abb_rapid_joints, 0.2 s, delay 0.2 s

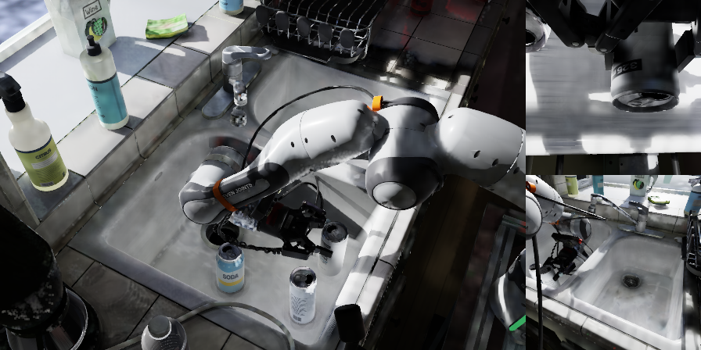R joints 11 69 -3 -60 6 45 6, 405 93 -76, -99 -9 -9, 9 -99 5, 56. Camera 248 707 847, 31 -58 -75, -88 -47 0
MoveAbsJ [11.3,69.4,-3.1,-59.9,6.3,45.4,5.6], vmax, fine, tool0;
g_MoveTo 56.1;

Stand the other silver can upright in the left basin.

MoveAbsJ [7.9,76.2,-2.6,-54.0,9.6,46.2,5.7], vmax, fine, tool0;
g_MoveTo 55.9;
